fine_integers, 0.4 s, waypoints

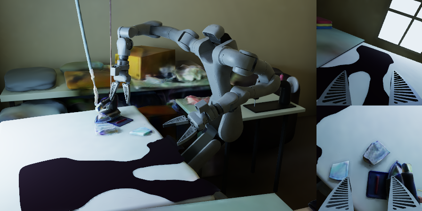R 307 -304 174, 17 13 -98, 60 -80 0, 110. L 222 258 174, 94 0 -35, 11 -94 31, 119. Base. Camera 814 1510 820, -36 -87 -34, -92 39 0
30683,-30377,17359,-29013,-9735,-3136,10997,22166,25836,17450,23973,4077,16680,11890,0,0,0

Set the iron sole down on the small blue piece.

34133,-45061,18001,-28393,-11500,-2267,11150,22160,25838,17461,23966,4080,16686,11950,-7,-7,-2
